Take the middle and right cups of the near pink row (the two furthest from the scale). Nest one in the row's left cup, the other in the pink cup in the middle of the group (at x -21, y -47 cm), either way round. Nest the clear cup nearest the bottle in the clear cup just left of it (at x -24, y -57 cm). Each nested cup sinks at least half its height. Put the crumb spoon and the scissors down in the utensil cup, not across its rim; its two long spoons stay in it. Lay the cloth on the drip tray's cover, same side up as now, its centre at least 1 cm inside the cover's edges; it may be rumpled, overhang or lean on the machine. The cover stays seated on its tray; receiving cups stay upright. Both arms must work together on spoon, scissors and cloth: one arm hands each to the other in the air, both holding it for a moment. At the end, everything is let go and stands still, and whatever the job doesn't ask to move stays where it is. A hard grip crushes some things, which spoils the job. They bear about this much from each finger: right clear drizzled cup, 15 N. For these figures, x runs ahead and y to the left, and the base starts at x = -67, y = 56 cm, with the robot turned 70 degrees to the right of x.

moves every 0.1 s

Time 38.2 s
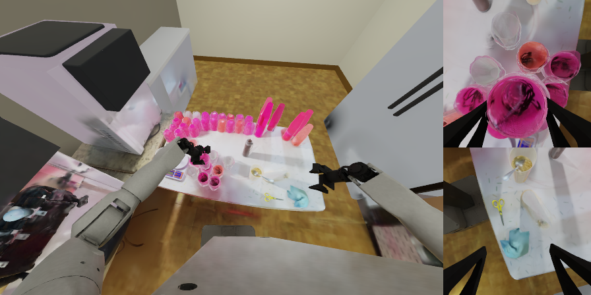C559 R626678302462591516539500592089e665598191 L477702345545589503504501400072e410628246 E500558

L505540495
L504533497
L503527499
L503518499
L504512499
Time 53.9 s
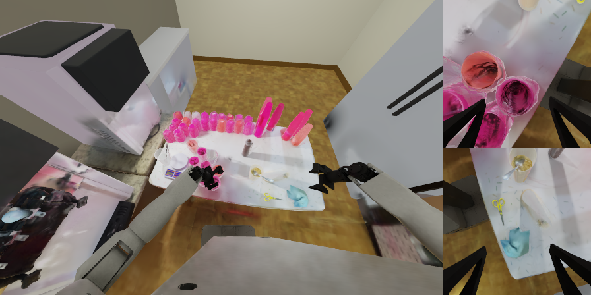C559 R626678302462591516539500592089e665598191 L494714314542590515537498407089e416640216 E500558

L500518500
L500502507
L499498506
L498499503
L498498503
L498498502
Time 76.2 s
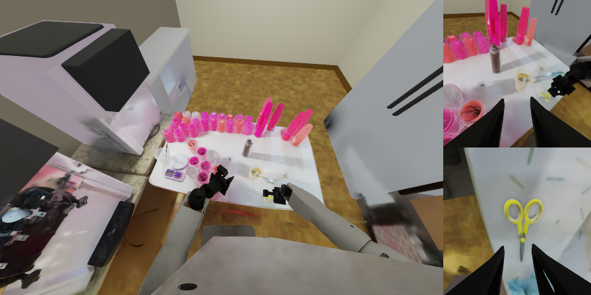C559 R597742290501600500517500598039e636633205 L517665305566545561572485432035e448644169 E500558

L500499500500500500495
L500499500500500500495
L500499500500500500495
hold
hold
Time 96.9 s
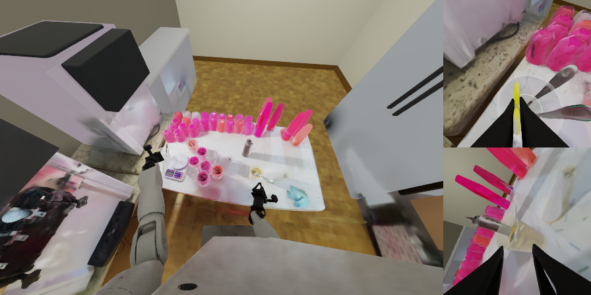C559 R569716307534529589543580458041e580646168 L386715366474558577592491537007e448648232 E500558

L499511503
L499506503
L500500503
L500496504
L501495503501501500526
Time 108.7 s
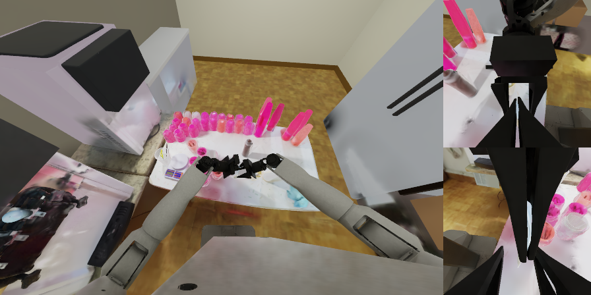C559 R527685315416553489487501599041e633630233 L532671316585552510512500401002e429646217 E500558

R541481505499501499500 L492499501
R558479508499503497500 L484499501
R569493504497506493494 L464499503
R571507497494507491494 L445500505
R569516491492508490500 L435501506499495501499
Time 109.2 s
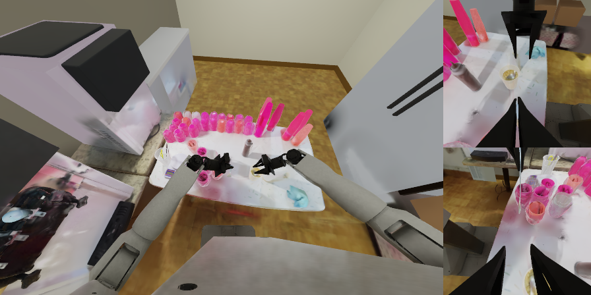C559 R552680318419558493494504600035e646621229 L521670318585551510512500401002e424644216 E500558

R568517490492508490500 L434502507499490502499
R569514494493508490500 L438503507498484501499
R571513496493509490500 L441503508498479500499
R571513496493509490500e519480485 L443503508498474500499
R571514494492509490500e516482486 L445504507497473500499
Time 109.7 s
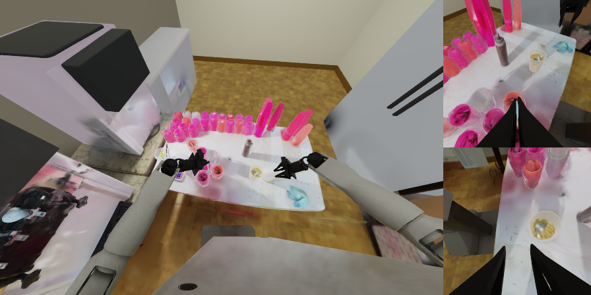C559 R587688315430571496511517598035e658609222 L485670327575553540546501411002e415640201 E500558

R569516492492508490500 L448503507497473500499
R568517492492508490500 L448503509497473499499
R569514495493508490500 L447501510498473499499
R570512496493508490500 L446501511499473499499
R569512496493508490500 L447501511499473499499
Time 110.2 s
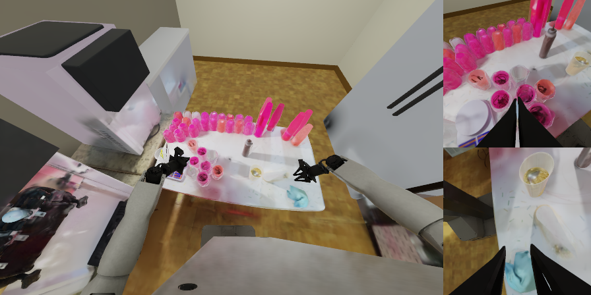C559 R619697311441581494528527592035e663603219 L456671334547555569582500443002e423642189 E500558

R569512496493509489500 L447501512498472499499
R558519497495507491500 L447500513498472499499
R548525499496505492500 L447500513499472499499
R526535499498503496500 L447499515500472498499
R505542500 L446500515499472498499
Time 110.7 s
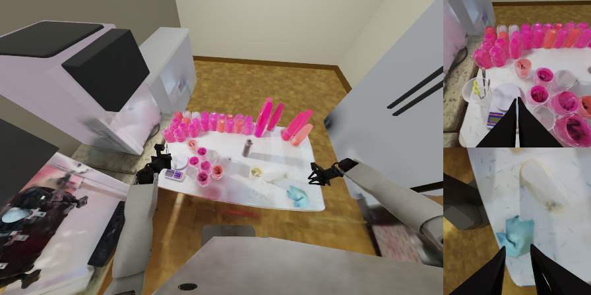C559 R643709309451587493541529586035e662604221 L426672341508556582599501490002e440648190 E500558

R495536500 L447500516499473498499e534510528
R493525500 L447499517500473499499e532509535
R497509502 L453498516500476499499
R504499505 L459499514500479499499
R506496504 L475499511500486499499
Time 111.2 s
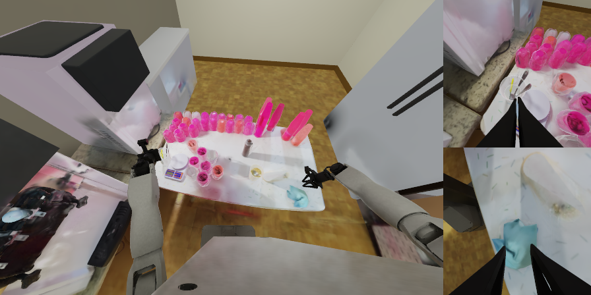C559 R640719308450586492540531586035e656611223 L401672348474557578595501531002e453652204 E500558

R505496503 L485499507499491499499
R504497502 L494499503500496499499
R504497501 L496499500
R503497501
R502498501
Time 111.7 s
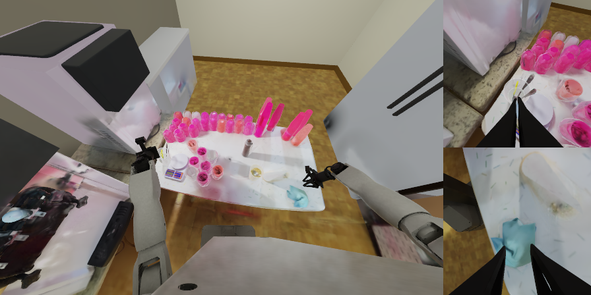C559 R641718309450586493540530587035e657611223 L399671350470557577593500536002e456652208 E500558

hold
hold
hold
hold
hold
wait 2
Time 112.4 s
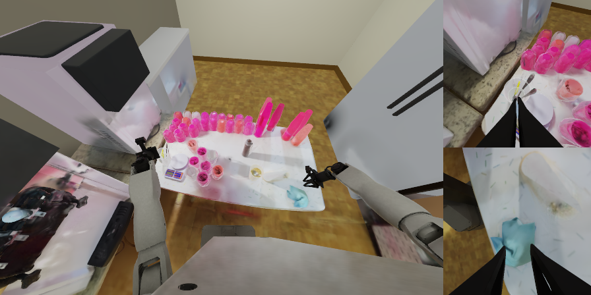C559 R641718309450587493540530587035e657610223 L399672350470557576593500537002e456652208 E500558

hold
hold
hold
L496500506
L491501511
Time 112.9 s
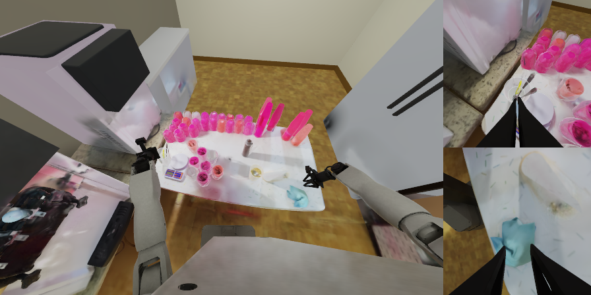C559 R641718309450587493540530587035e657610223 L398674350470558576593500537002e455652210 E500558

L481503525
L472499539
L468502543501500500499
L471506539
L481521526
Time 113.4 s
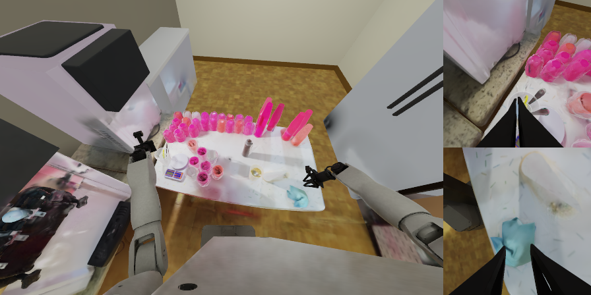C559 R641718309450587493540530587035e657610223 L386679366469558575593500538002e448650225 E500558

L489533517
L496546506
L501551502
L504546502
L502542501
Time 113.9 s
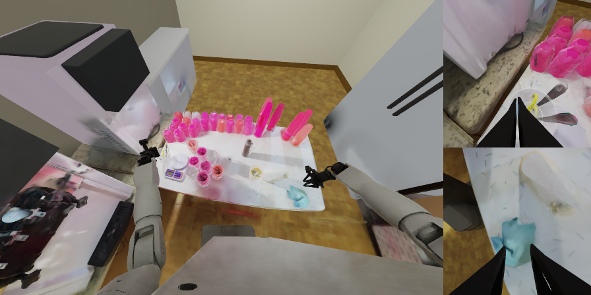C559 R641718309450587493540530587035e657610223 L383702367469558575592500538002e446649230 E500558

L502531503
L502524503
L501515502
L500509502
L500502502
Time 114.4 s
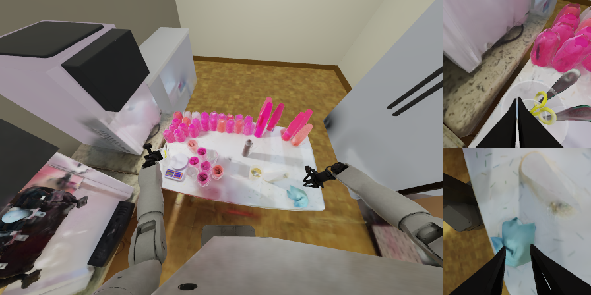C559 R641718309450587493540530587035e657610223 L384712367469558575592499539001e447648233 E500558

L501499502
L502498502500501500532
L502498502500501500532
L502498502500501500524
L501498502500500500506
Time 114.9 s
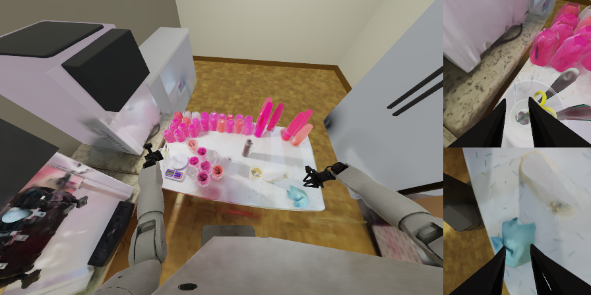C559 R641718309450587493540530587035e657610223 L384712367470559575592499538032e447648233 E500558

L500497502
L500498501
hold
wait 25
L502489496
L503480492
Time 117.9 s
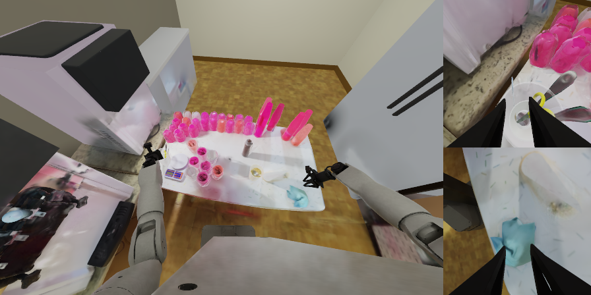C559 R641718309450587493540530587035e657610223 L384709368470558576593500538032e447648231 E500558

L510462485501502500500
L518455478501503500500
L536462474503509499540
L551476475504515497540
L561488474504519497536
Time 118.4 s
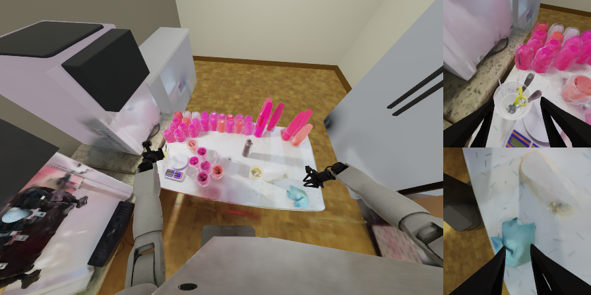C559 R641718309450587493540530587035e657610223 L399692359482554582597497523070e449651214 E500558

L567494475504521497516
L565492476505521497507
L562488477506521497500
L561487477506521498500
L563487477506521498500
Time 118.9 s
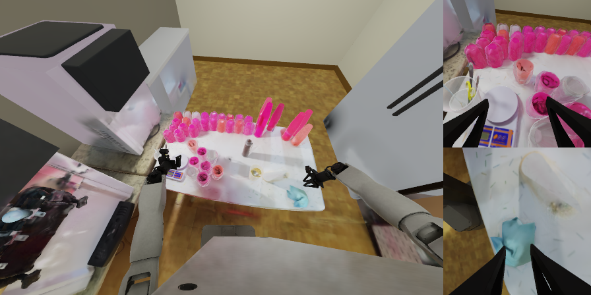C559 R641718309450587493540530587035e657610223 L433689347517547587599491486081e447650195 E500558

L564488478506521497500
L563488478506521497500
L562488478506521497500
L562487478506522498500
L563487479506522498500
